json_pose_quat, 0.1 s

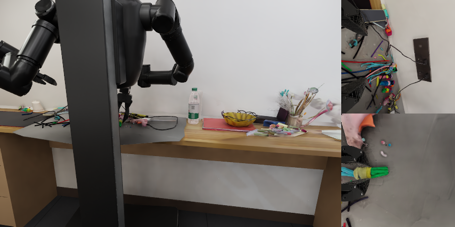R 269 57 25, -11 21 -97, -15 96 23, 26. L 273 443 228, 75 -32 -57, -40 -92 0, 92. Camera -917 -317 383, 97 7 -25, 7 -100 0
{"right": {"position": [0.269, 0.057, 0.025], "rotation": [0.044, 0.083, -0.989, -0.110], "gripper": 0.026}, "left": {"position": [0.273, 0.443, 0.228], "rotation": [0.093, 0.868, -0.181, 0.453], "gripper": 0.092}}

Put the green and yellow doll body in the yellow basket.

{"right": {"position": [0.268, 0.055, 0.037], "gripper": 0.000}}
